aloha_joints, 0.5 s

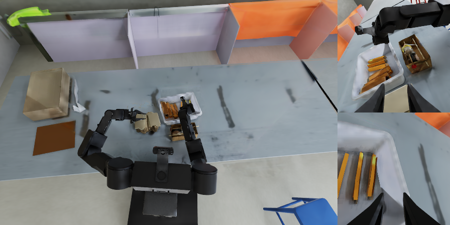R joints -31 2 19 -83 25 -3 69, 594 -167 155, 77 -34 -55, 2 -84 55, 25. L joints 38 -46 -27 91 35 -68 -7, 424 159 252, 17 -94 -30, -92 -4 -39, 29. Camera -170 -38 1333, 51 3 -86, 6 -100 1
[0.657, -0.802, -0.475, 1.585, 0.609, -1.183, -0.117, 0.29, -0.546, 0.031, 0.336, -1.447, 0.438, -0.051, 1.209, 0.25]

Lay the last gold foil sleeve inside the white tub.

[0.657, -0.802, -0.475, 1.585, 0.609, -1.183, -0.117, 0.30, -0.521, 0.059, 0.380, -1.536, 0.525, -0.084, 1.178, 0.30]
